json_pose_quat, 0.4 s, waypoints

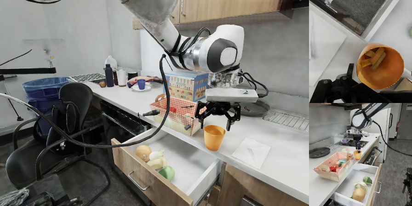R 665 -136 284, -1 1 -100, -58 81 1, 88. Camera 163 -341 587, 64 68 -36, 72 -69 -2
{"arm": {"position": [0.665, -0.136, 0.284], "rotation": [0.004, 0.307, -0.952, -0.005], "gripper": 0.088}}

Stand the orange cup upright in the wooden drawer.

{"arm": {"position": [0.672, -0.138, 0.259], "rotation": [0.002, 0.307, -0.952, 0.000]}}
